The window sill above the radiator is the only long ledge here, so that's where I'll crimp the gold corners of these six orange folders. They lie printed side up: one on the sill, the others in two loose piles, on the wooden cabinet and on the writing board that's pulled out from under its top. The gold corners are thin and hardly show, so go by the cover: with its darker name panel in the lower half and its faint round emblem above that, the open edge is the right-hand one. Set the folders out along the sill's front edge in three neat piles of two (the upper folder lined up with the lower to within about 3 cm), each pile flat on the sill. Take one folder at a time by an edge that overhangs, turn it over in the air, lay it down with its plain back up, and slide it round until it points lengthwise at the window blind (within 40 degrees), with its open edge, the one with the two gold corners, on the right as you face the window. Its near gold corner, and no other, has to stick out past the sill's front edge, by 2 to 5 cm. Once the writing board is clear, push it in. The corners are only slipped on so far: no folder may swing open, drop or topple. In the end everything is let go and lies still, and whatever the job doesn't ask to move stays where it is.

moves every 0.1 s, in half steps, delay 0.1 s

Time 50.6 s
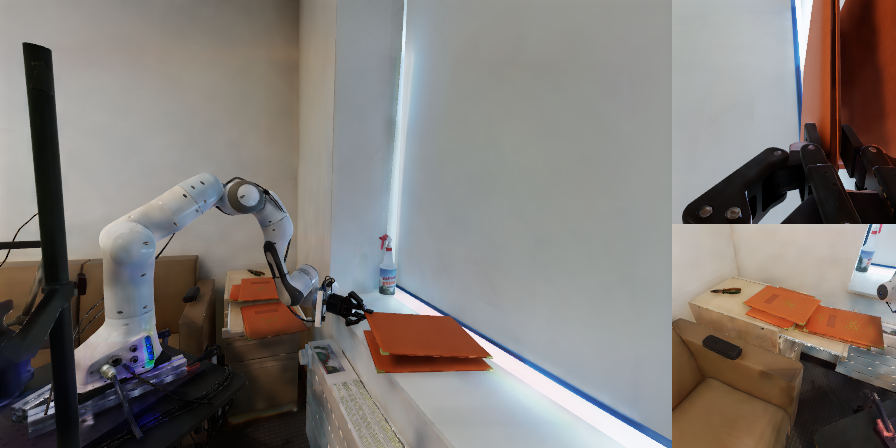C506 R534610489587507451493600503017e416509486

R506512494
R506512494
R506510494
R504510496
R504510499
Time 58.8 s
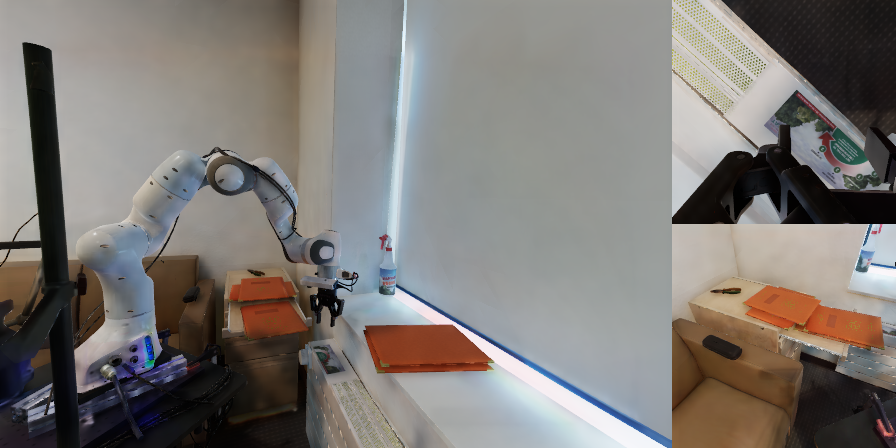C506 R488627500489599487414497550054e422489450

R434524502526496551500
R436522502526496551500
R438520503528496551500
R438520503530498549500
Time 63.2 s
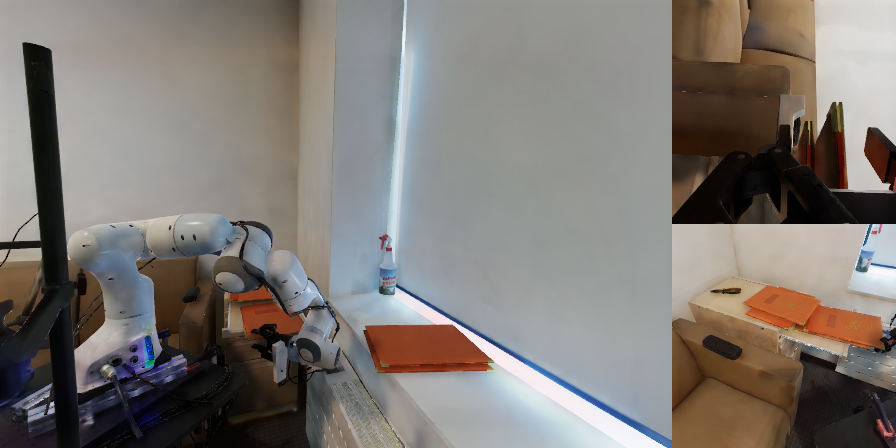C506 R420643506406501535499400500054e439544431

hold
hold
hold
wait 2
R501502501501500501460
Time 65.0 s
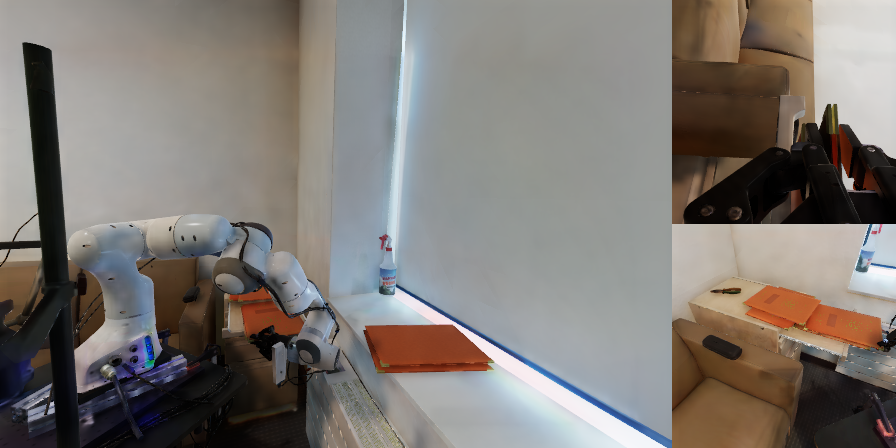C506 R420644506407500535500400499016e439545431

R503498477503500500490
R506496455506500500490
R508496426506500500490
R510494402506500500490
R505458415
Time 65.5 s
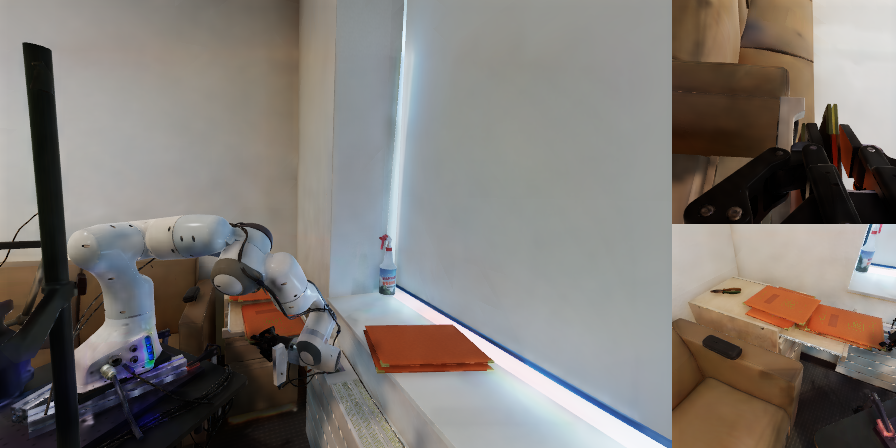C506 R421644503407499536500400499016e439544430

R498422436
R507380445493490499490e496372484
R514346443480482497490e493338504
R508366458482482496490
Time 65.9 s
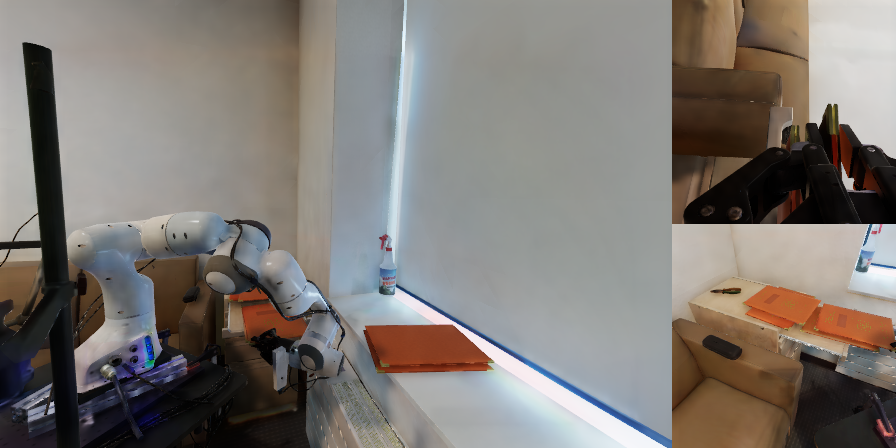C506 R425638494407499537501400500016e438540424

R510356456475482494490
R507348456469480497490
R506334452462480499490
R508326449458478497490
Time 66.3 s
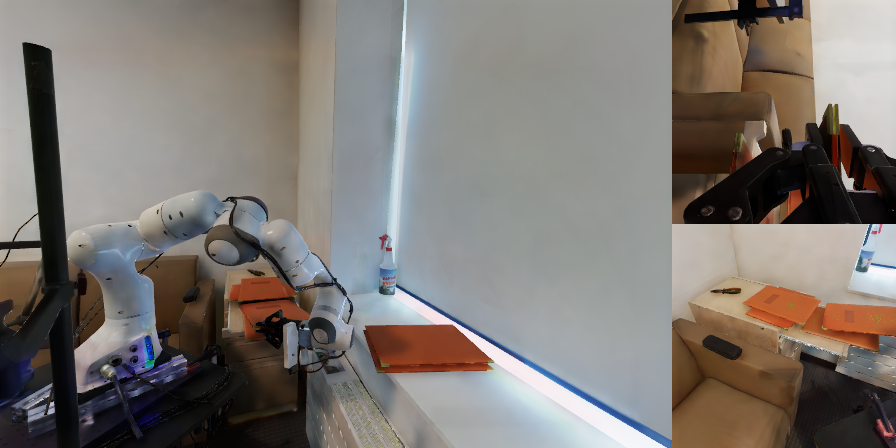C506 R430621489404506529498401513016e437523426

R497366460467484496490
R494366460466484494490
R491360458463482494490
R494346449456480496490
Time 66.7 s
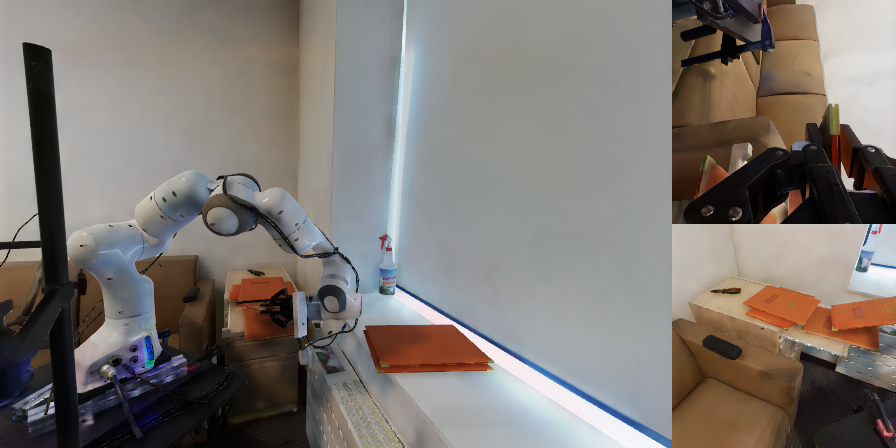C506 R435602485403513520493405530016e433507429

R498334445452480492490
R500330441449478489490e425376547
R503330441446478486490e422386550
R503336441445476485490
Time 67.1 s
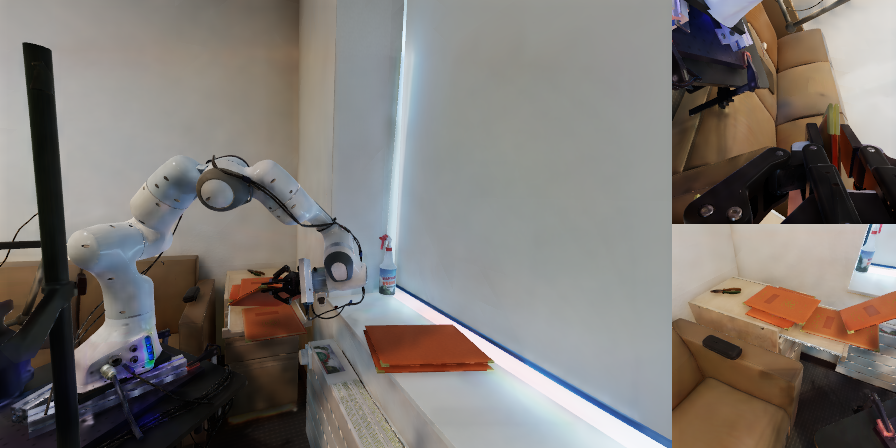C506 R438581479402518507488414550016e426494433

R506340441446478483490
R506348441448478485490
R508354441448480485490
R510366439449480483490
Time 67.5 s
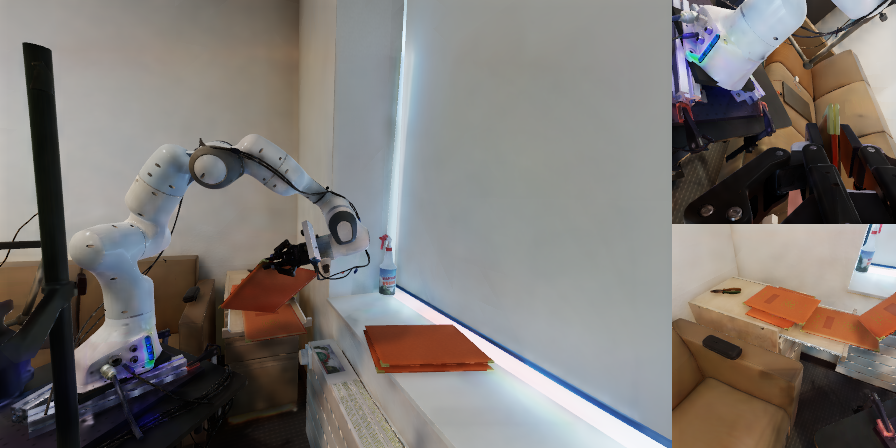C506 R440556471404526488473434570016e418483439

R513374442448480482490
R514386441449480480490
R515396442449482480490
R518412442449484477490
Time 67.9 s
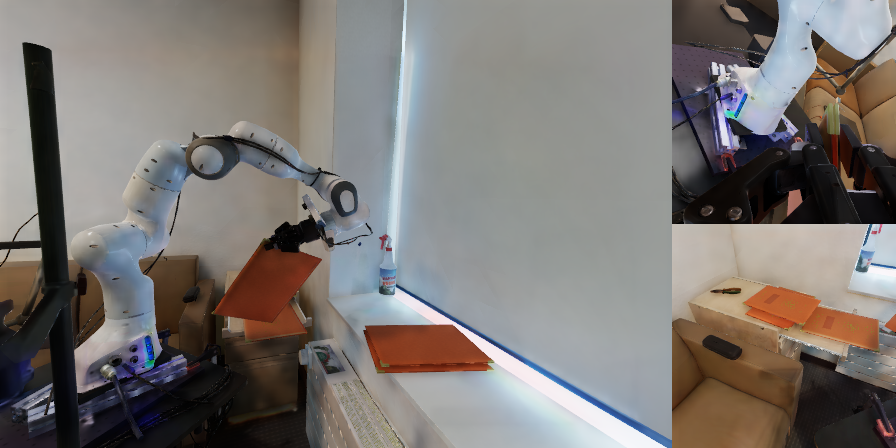C506 R443542465409530473461454579016e413479443

R520424441449484477490
R522440441450486476490
R522450438450486473490
R527464433452486472490
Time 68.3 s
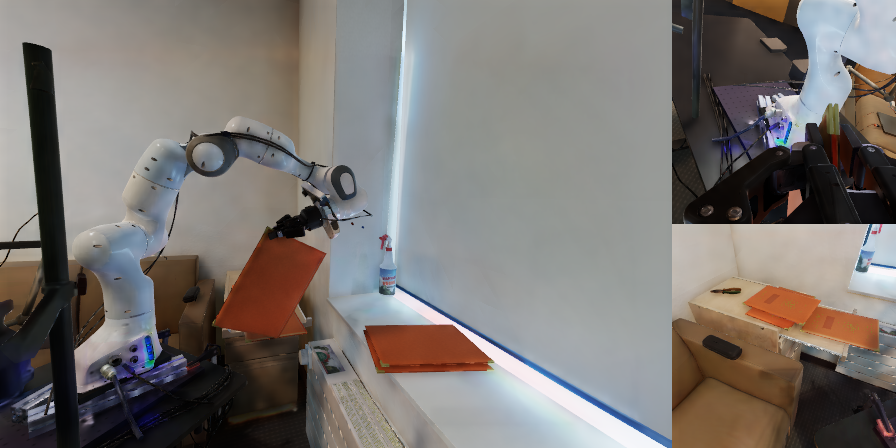C506 R448534457416533457449479583016e411477446

R530472431452486472490
R534482426453484470490
R538494425453482468490e470480516
R544506422456480465490
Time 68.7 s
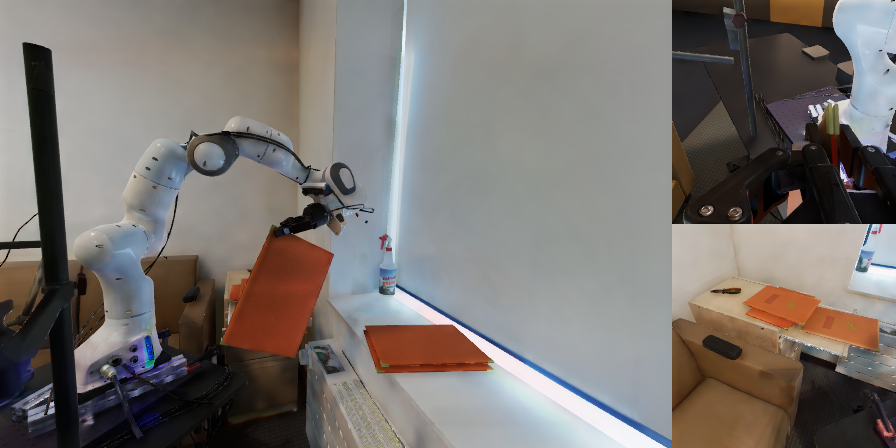C506 R455532449424533443441506581016e410477447

R545512418457478466490
R525504435469484475490
R527504433472482475490
R534506429470480473490
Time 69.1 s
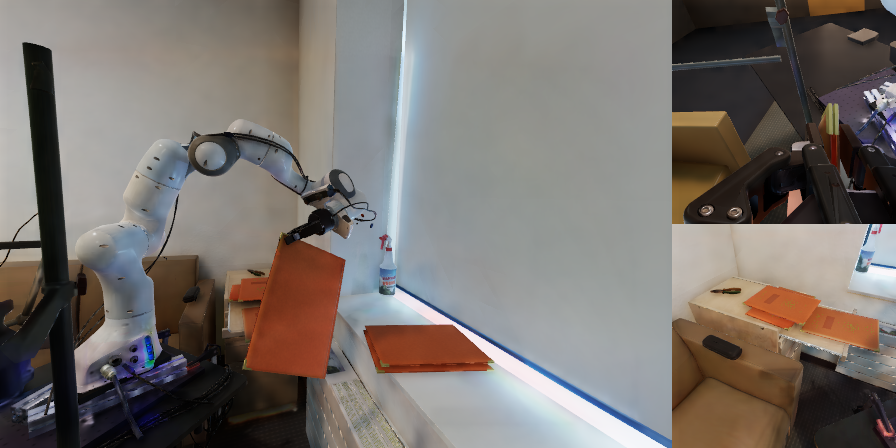C506 R463536440435532431437528572016e410477449

R530502433473482476490
R534506432474480475490
R539510429473478473490
R538510433474478475490
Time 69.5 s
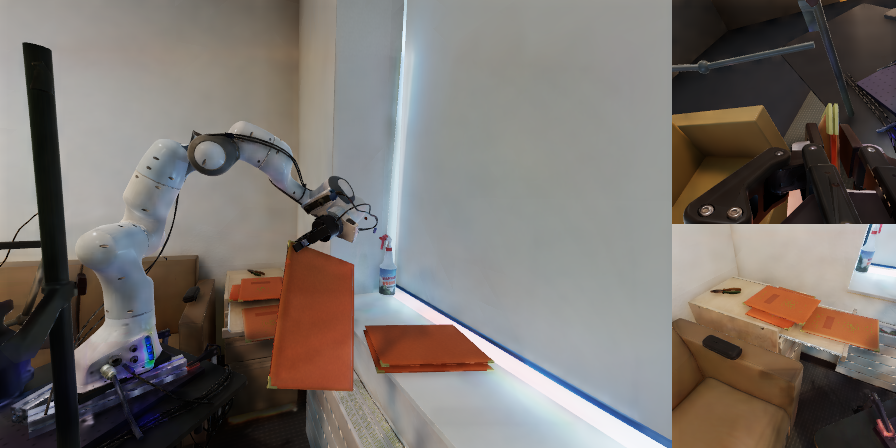C506 R471540433445531422435543563016e410477449

R541514431477478475490
R545518432477476475490
R547520431479476473490
R549524431479476473490
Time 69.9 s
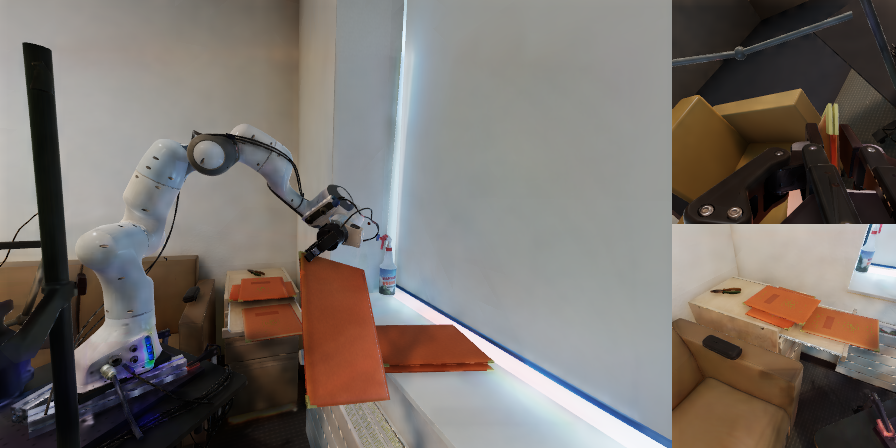C506 R481546424459529413436558550016e411477448

R552528431482476473490
R555532431482476473490
R537520443486482480490e487490499
R535524445487482482490e490490499
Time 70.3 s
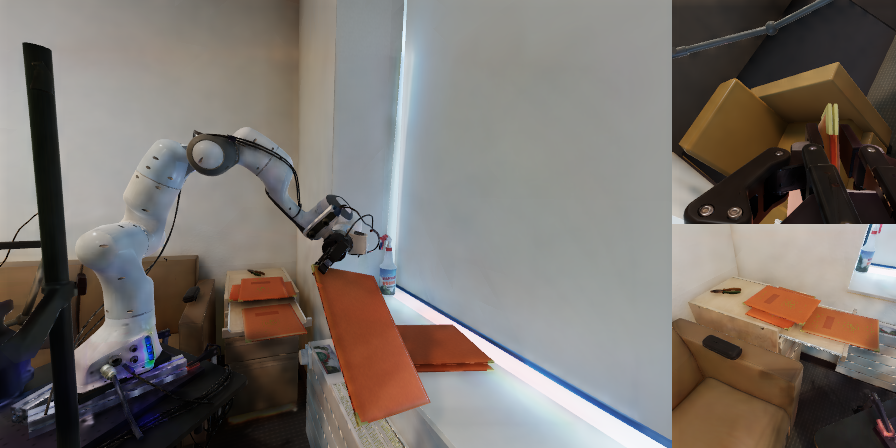C506 R490553417472527408439569539016e411478448

R541526445487480479490
R552530442487476476490
R538522453489480480490
R538526450490480482490
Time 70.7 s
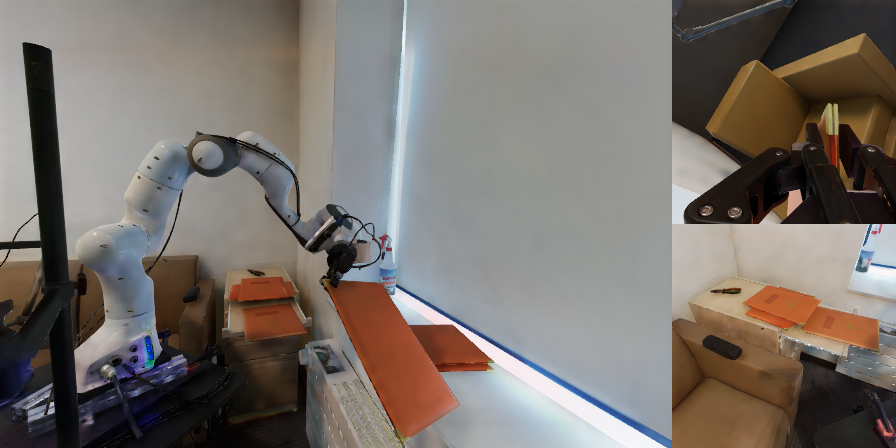C506 R497559412482526405442575531016e413479447

R542530449490478479490
R551538443490476476490
R537528449493482482490
R537532446493482482490
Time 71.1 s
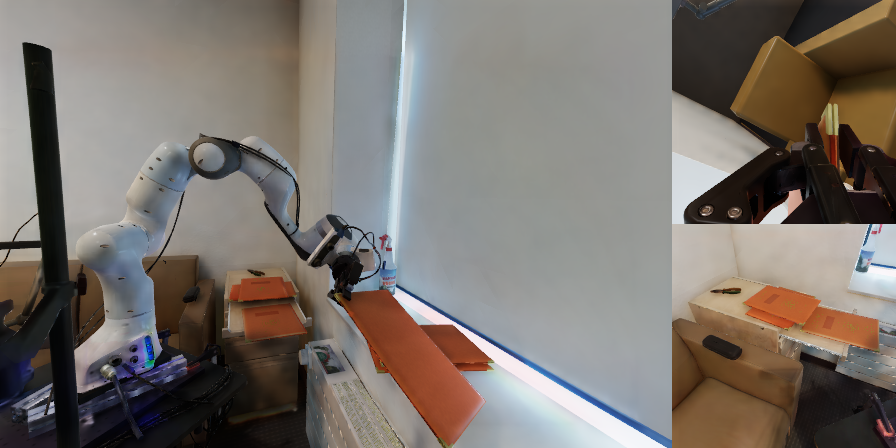C506 R505565407495524403447581523016e415480446

R541534445494478480490
R549540442494476477490
R534532449494480483490
R534534449496480482490
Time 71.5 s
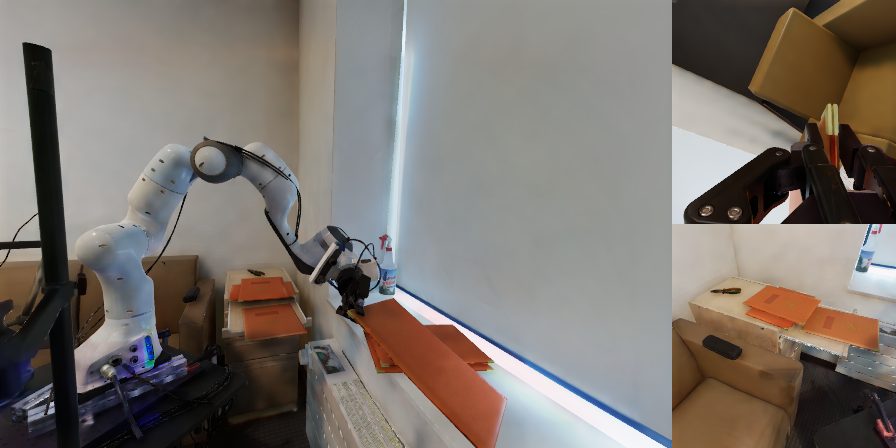C506 R513572401507521403453587516016e418483445

R538538448496478482490
R548542443496476479490
R534532452497480483490
R534536449497480483490e511512491
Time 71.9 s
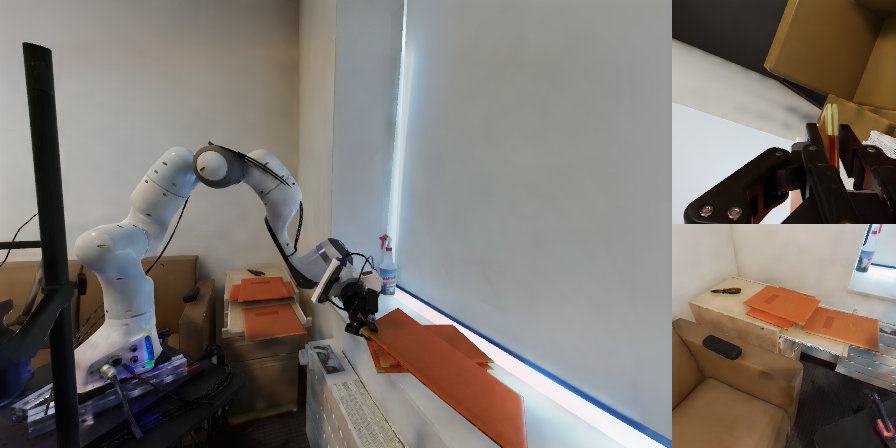C506 R521581394520518404460591509016e421487443

R539538449499478482490e513516493
R548542443499474479490
R537530455497480483490
R538534456497478483490
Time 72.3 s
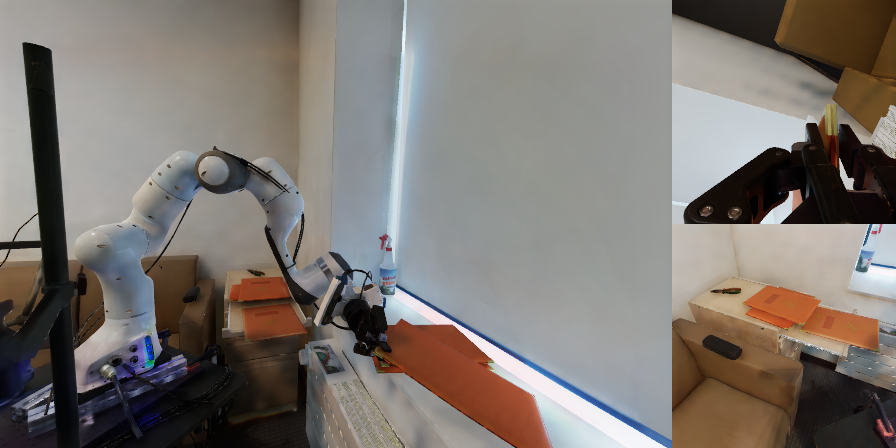C506 R527587389531516406466594505016e424491441

R547536456499476482490
R552540453500474480490
R541532456500480483490
R535530456501484484490
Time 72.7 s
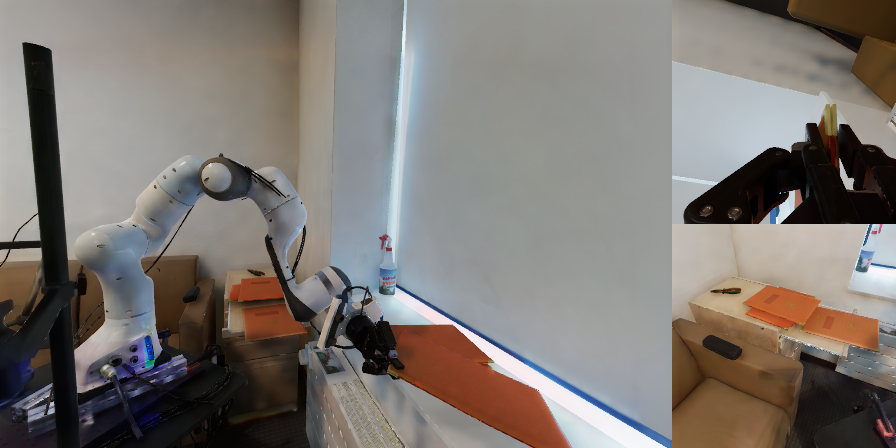C506 R534594384543512410474597500016e427496440

R531524460501484487490
R530518465503484489490
R524516467503486492490
R520512469503490492490
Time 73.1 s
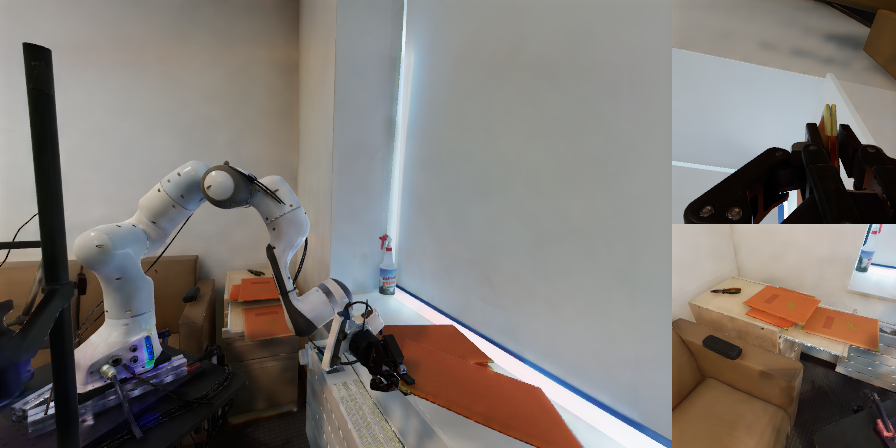C506 R539599381551509414480598498016e430501438

R514508472504492493490
R513506473503492494490
R513504473503492494490
R511504472503492494490
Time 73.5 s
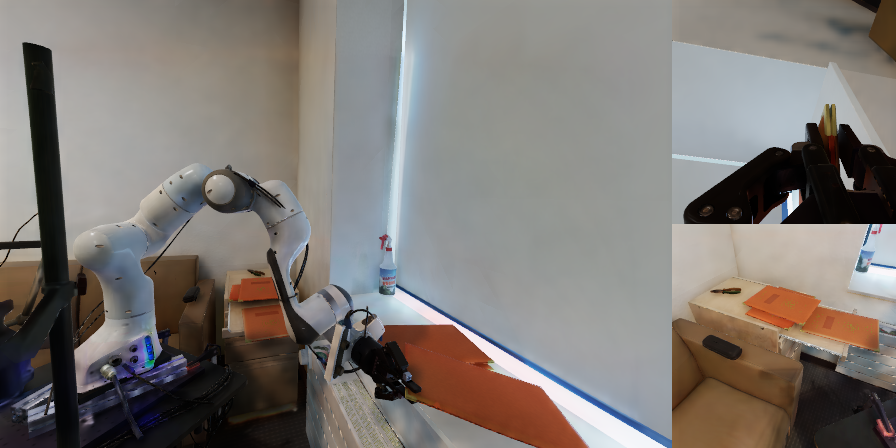C506 R541601379555507417483599497016e432503437

R510504473503494494490
R504502476
R501498479
R499496482
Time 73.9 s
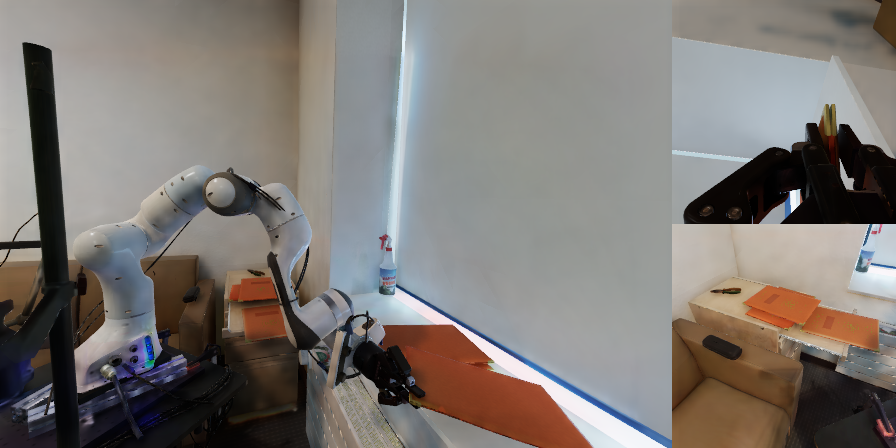C506 R543603378557506418485599497016e432505436

R499494482
R497492483
R497492483
R496494487
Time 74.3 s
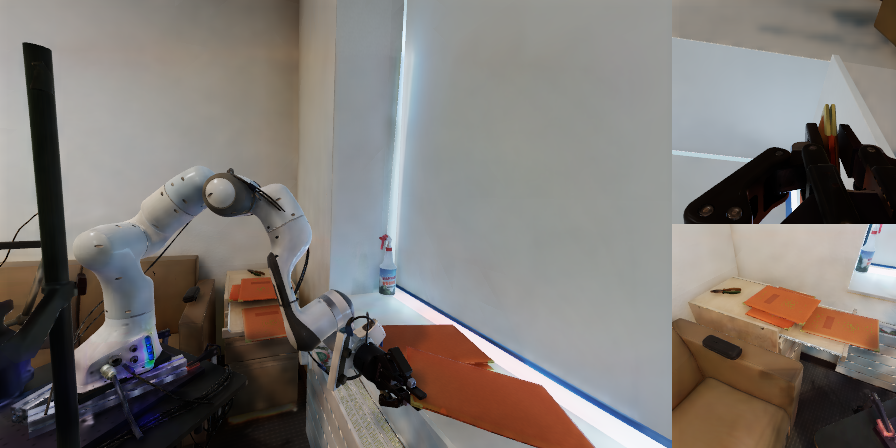C506 R543603377557506418486599497016e432505436

R496494496
R496494501
R497492506
R496494504
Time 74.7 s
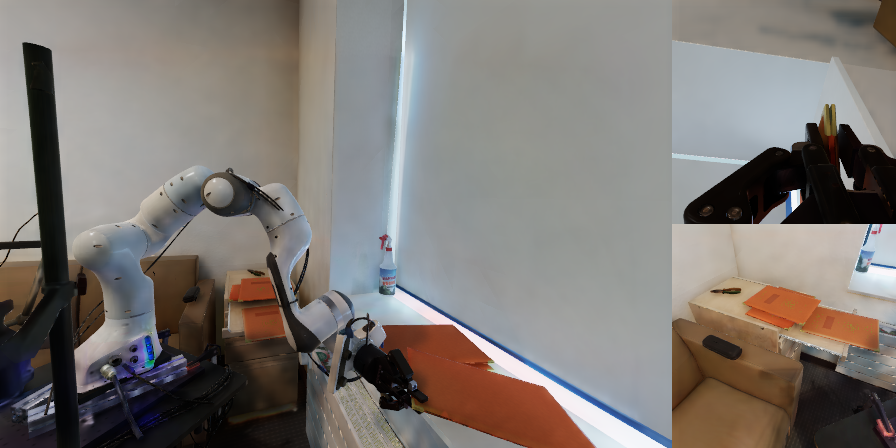C506 R543603375557507418486599498016e432505435

R496496504
R493500504
R493502504
R494502503
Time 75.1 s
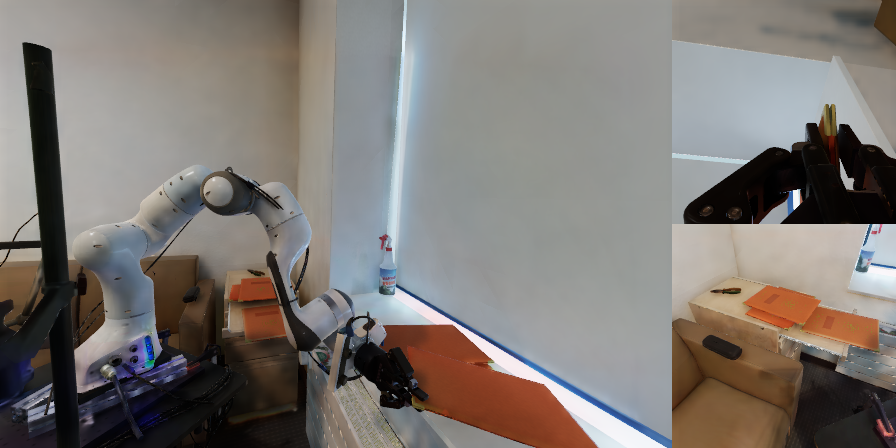C506 R543602375558507418486599498016e432504435

R496500504
R499498504
R500496503
hold
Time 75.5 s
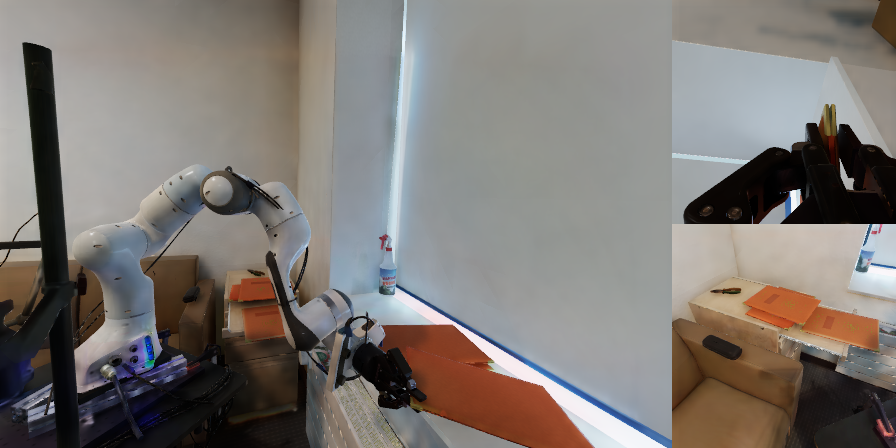C506 R543603375558507419486599499016e432504435

hold
hold
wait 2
R518518484500488494490
R538536470500476489490
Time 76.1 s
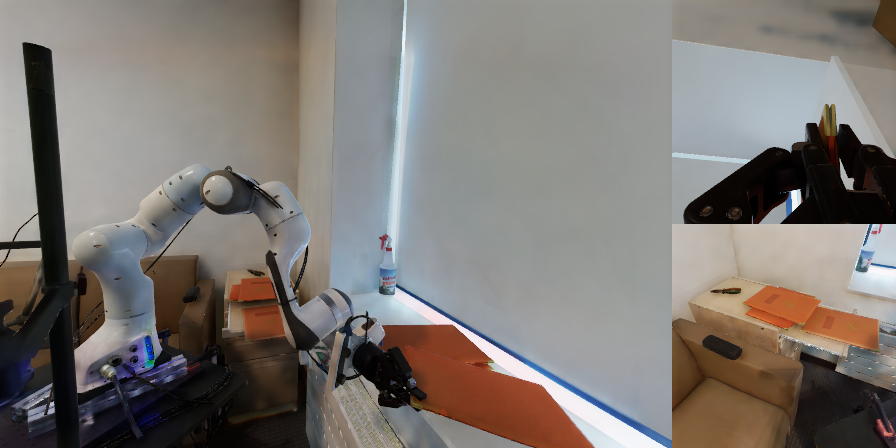C506 R543602376558507419486599498016e432504435

R552552456503466483490
R559570443506462483490
R568580443507464482490
R572582450508468483490
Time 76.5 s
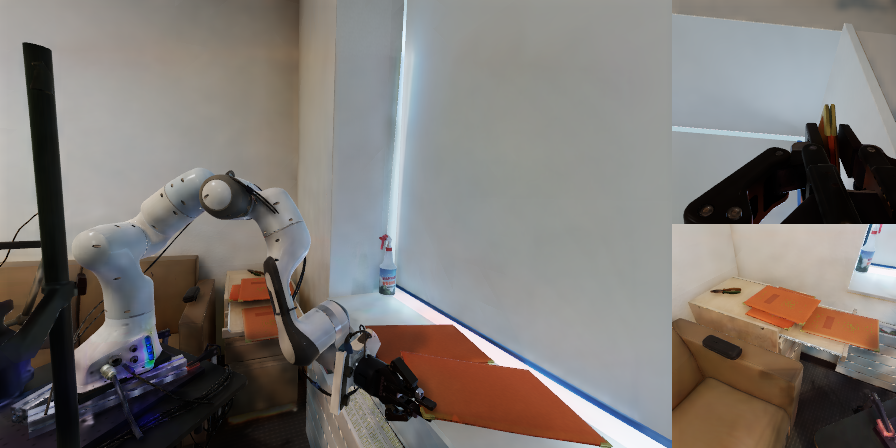C506 R548606372572502430494600497016e434508432

R561568467507478487490
R554566483506488492490
R547562493506494492490e520590503
R544560498506496494490e518586507
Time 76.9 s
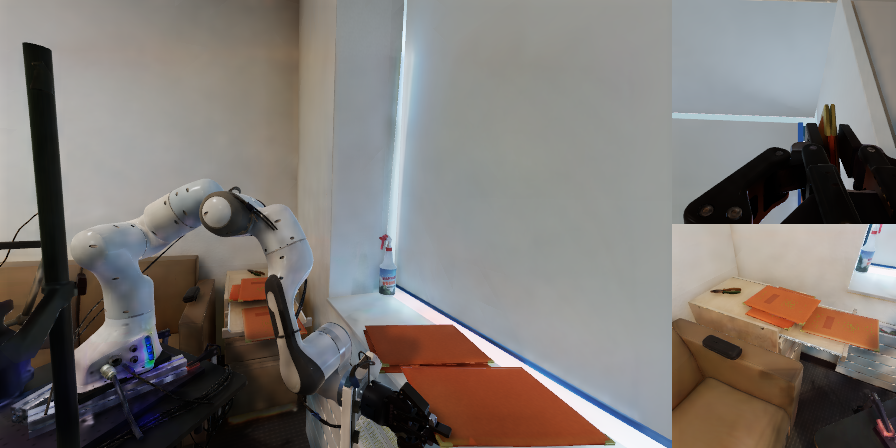C506 R554614367579499439500600499016e436518428

R537550497504498496490
R531546497
R525542497500502500490
R521540496
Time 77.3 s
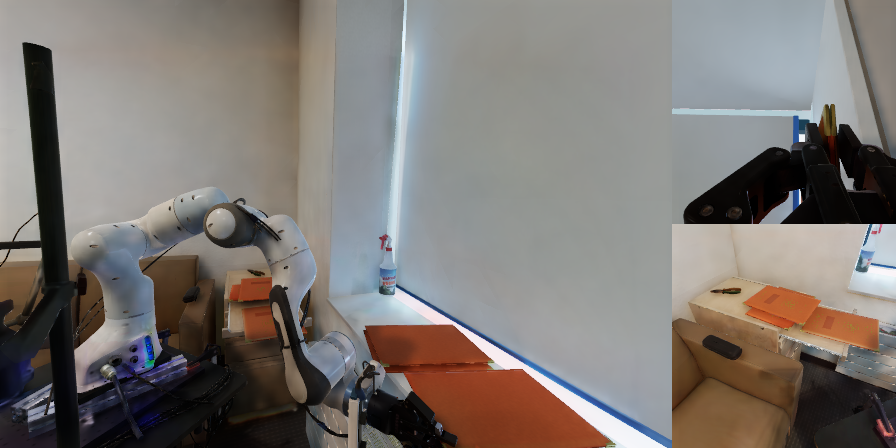C506 R558619368580498440502600500016e438525428

R520540494
R518538496499502504490
R518538496
R516536496496504504490
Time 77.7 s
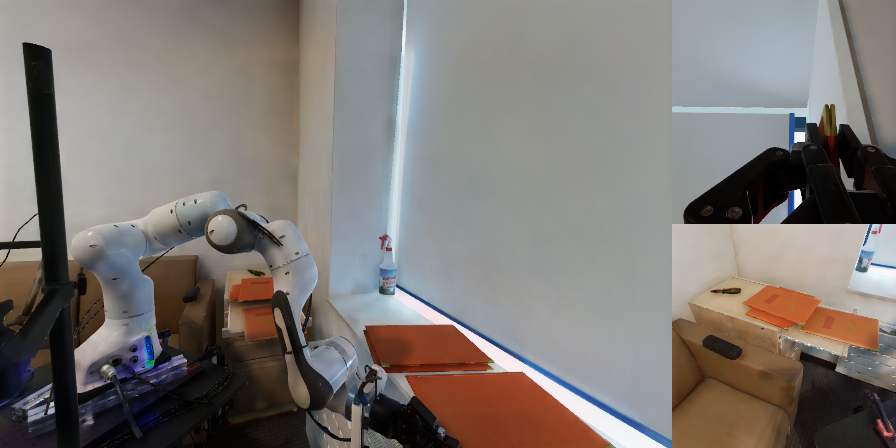C506 R559622369580499441502600500016e438528428

R514530494e506544511
R513526493
R510524493
R510520493
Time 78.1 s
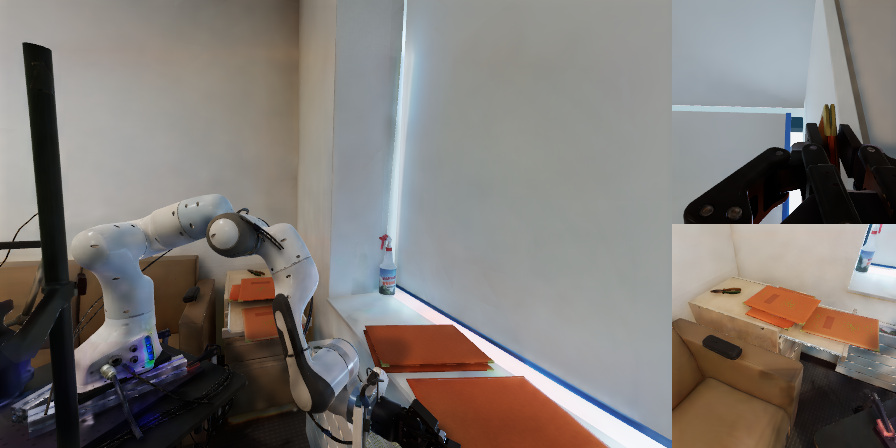C506 R560624369580498440501600499016e439530429

R508520491
R507520493
R506520494
R506516497
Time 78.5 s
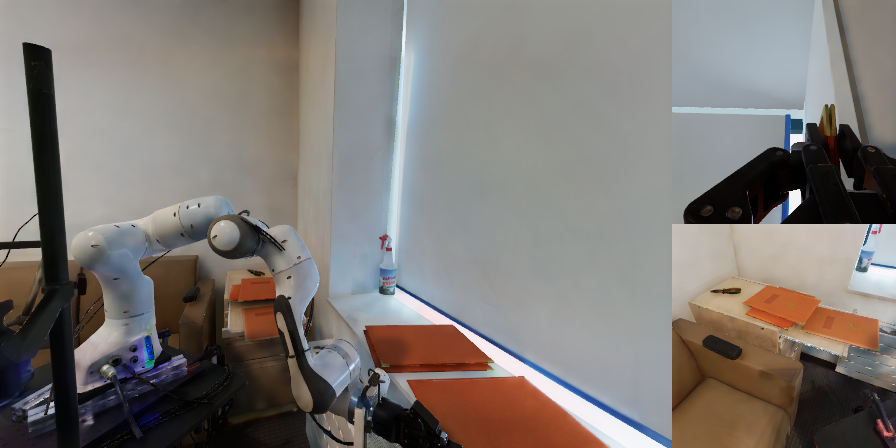C506 R560624369580498439502600499016e439532429

R504512499
R503508500
R501504501
R500504503
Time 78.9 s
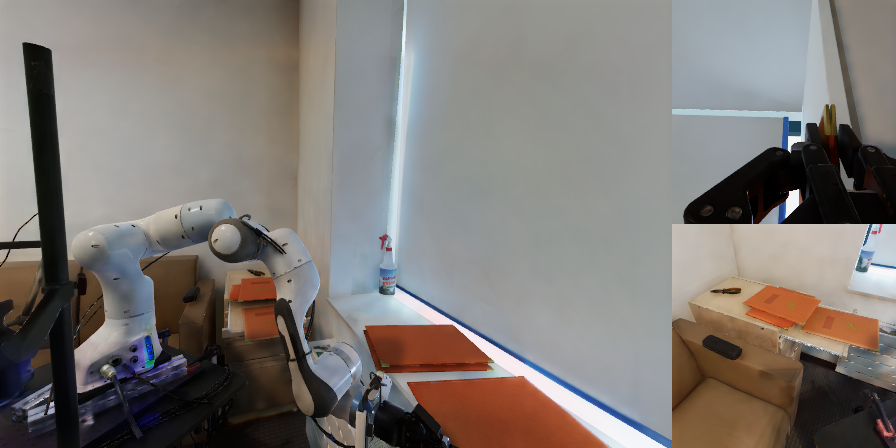C506 R561626368579498439501600499016e439534430

R500504503
R500504503
R500504503501498501519
R500504503501498501519
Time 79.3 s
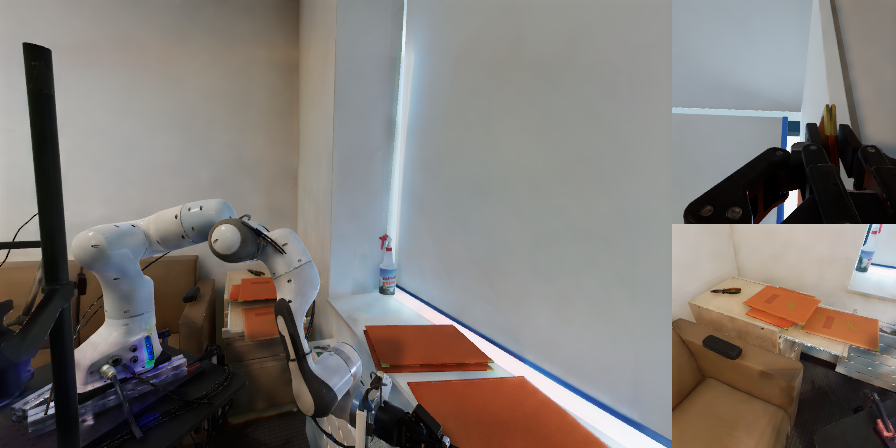C506 R561626368579498439501600498016e439534430

R500504503501498501519
R499498501501498499510
R499496499
R499494499
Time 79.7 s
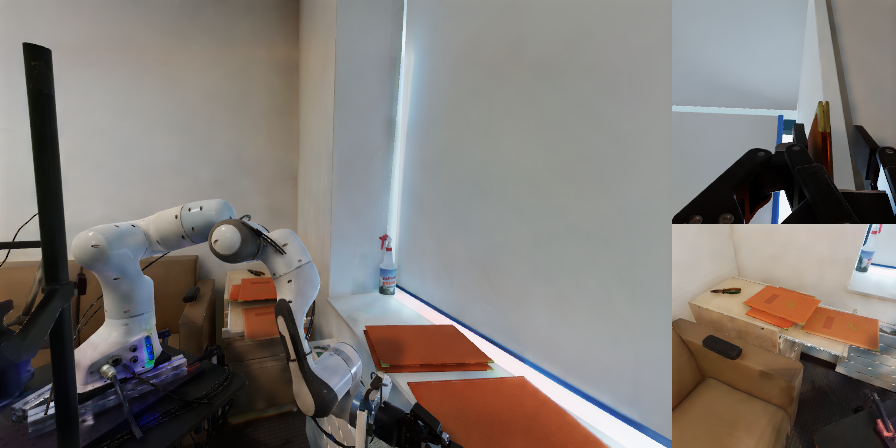C506 R561627368579500439499600498034e439534430

R499494499
R499494499
R499494499
R497496497
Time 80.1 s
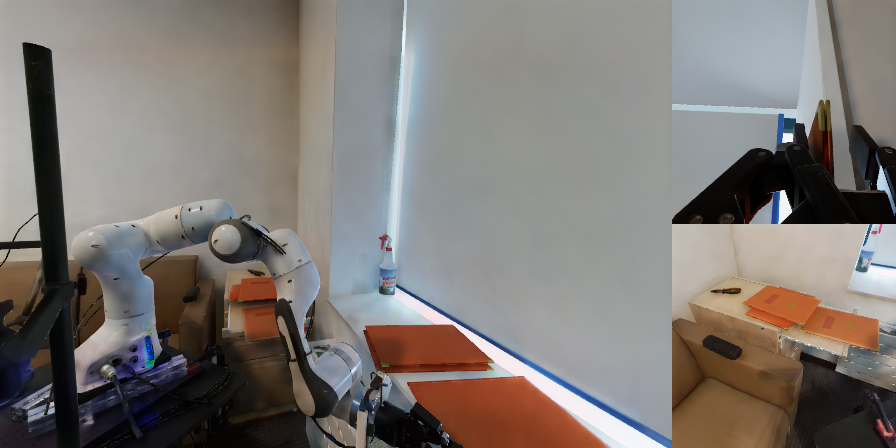C506 R561627369580499440499600498034e439534430

R497496497
R496496499
R483496509
R473498516
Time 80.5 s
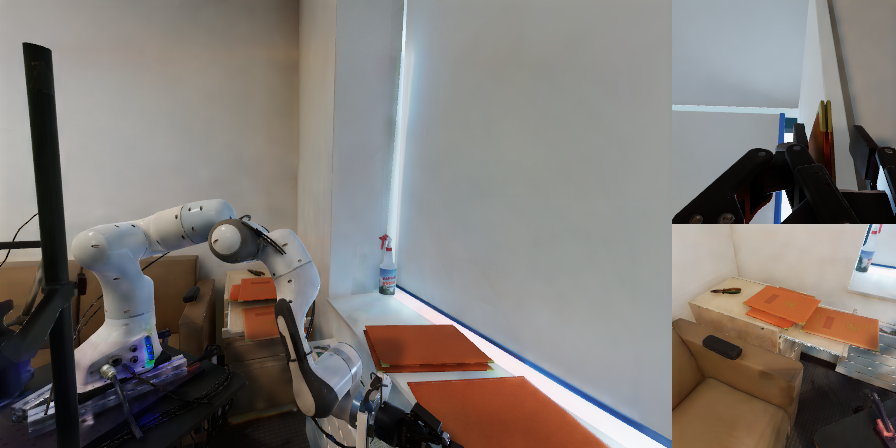C506 R561626368580499440500600499034e439534430

R466498523
R465496530
R468494530
R470492527
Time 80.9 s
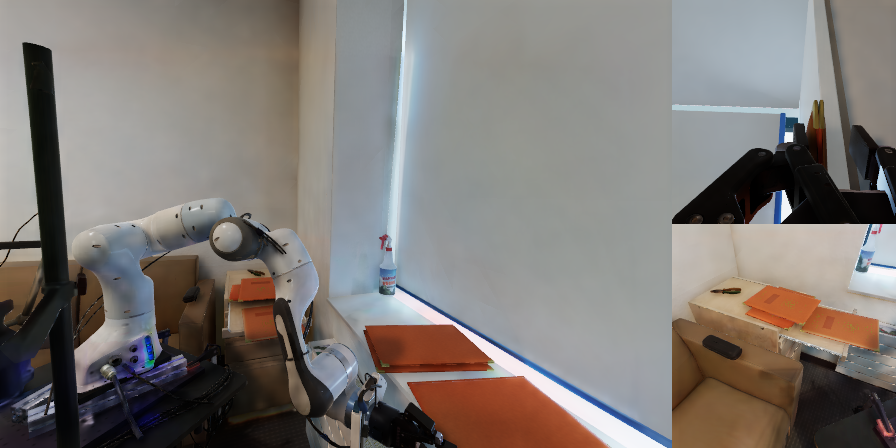C506 R558627370580498440501600498034e439533431

R472490523
R472492520
R470492518
R475492517
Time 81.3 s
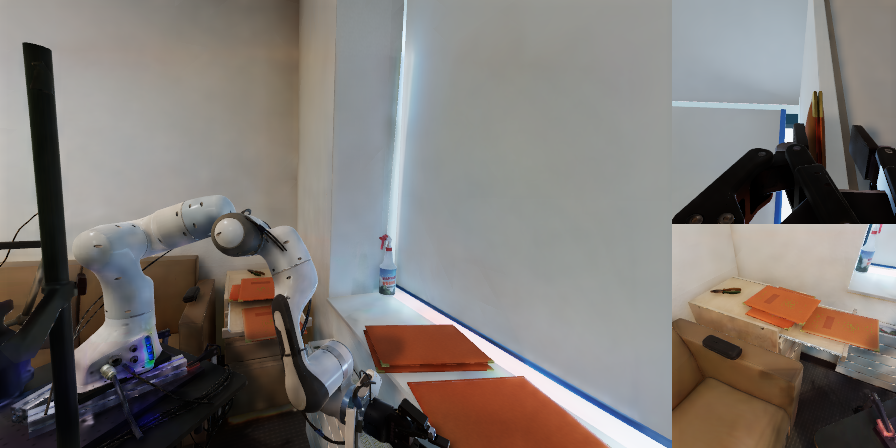C506 R556627373580498441501600498034e439531433

R479492513
R484492510
R487492507
R489492509
